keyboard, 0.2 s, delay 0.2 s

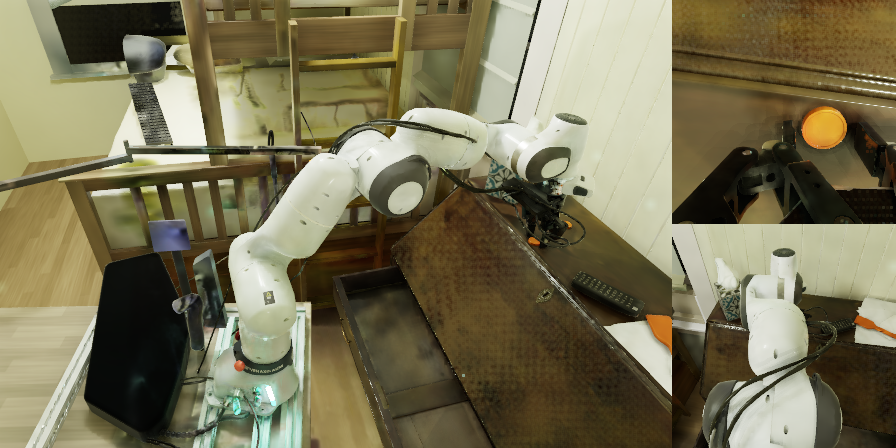R 534 747 931, 5 100 2, -35 0 94, 48. Camera 1015, 0 60 80, 100 0 0

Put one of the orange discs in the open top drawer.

> a1 f1
